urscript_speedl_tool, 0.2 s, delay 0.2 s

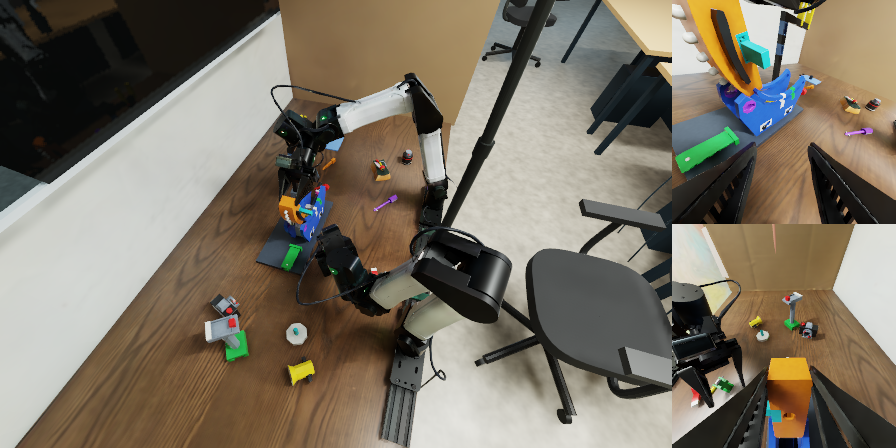R -120 553 516, -29 40 -87, -95 -1 32, 41. L -15 666 463, -28 26 92, 92 -20 34, 52. Camera 782, 0 79 62, 100 0 0

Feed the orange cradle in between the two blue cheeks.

speedl(in_tool([-0.009, 0.002, 0.008, 0.02, -0.08, 0.04]), a=5) # right
rq_move(179) # right
speedl(in_tool([0.000, 0.000, 0.000, 0.00, 0.00, 0.00]), a=5) # left
rq_move(115) # left
